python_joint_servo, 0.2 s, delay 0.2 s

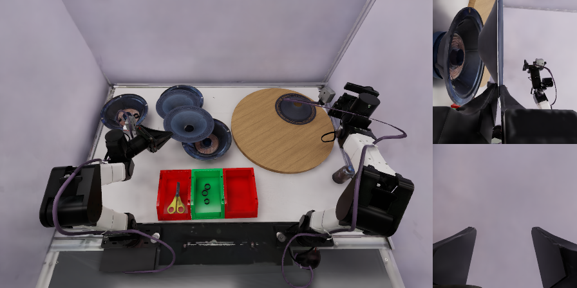R joints -22 84 56 15 1 -88, 426 -514 273, 90 -38 -23, 20 -12 97, 70. L joints 4 87 25 50 47 -81, 343 185 169, 72 -67 -15, 11 -10 99, 2. Camera -112 10 856, 51 -1 -86, -1 -100 0
right.servo_j([-0.376, 1.462, 0.972, 0.259, 0.025, -1.532])
right.gripper.move(0.070)
left.servo_j([0.078, 1.517, 0.431, 0.864, 0.814, -1.421])
left.gripper.move(0.002)

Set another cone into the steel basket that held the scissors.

left.servo_j([0.032, 1.647, 0.366, 1.041, 0.945, -1.386])
left.gripper.move(0.000)
